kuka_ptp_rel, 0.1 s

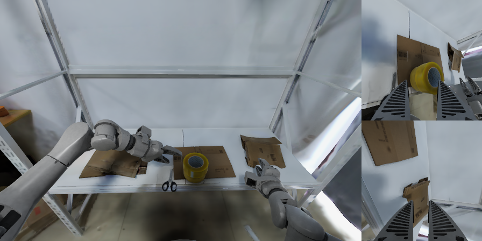R joints -64 -59 -32 -126 -29 -62 -7, 542 -380 98, 89 -27 -36, 35 -10 93, 37. L joints 30 43 19 -102 -127 57 46, 535 52 150, 36 -63 -69, -6 -75 65, 73. Base. Camera 42 25 673, 84 -1 -54, -1 -100 1

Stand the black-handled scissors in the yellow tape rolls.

R: GRIP(37.8)
L: PTP_REL {A1 -0.19, A2 0.50, A3 0.57, A4 -1.87, A5 0.60, A6 -0.23, A7 1.91}
L: GRIP(74.2)
